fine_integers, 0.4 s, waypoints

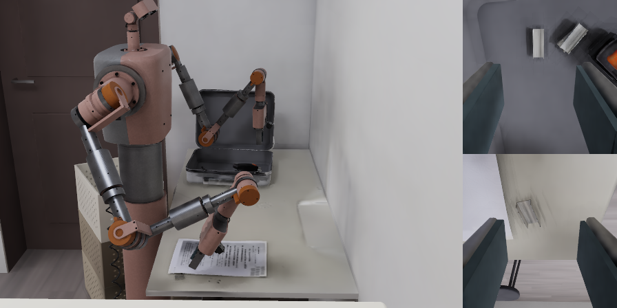R 275 -464 68, -48 -1 -88, 6 -100 -2, 33. L 412 417 143, 1 0 -100, -8 -100 0, 33. Camera 518 -1776 879, -10 93 -34, 99 10 0
27539,-46378,6772,-30366,-977,7823,3252,41226,41692,14294,31355,-1272,85,3320

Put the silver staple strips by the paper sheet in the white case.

22812,-45911,2984,-31034,-5007,3715,3240,41191,41924,14207,31347,-1245,34,3364
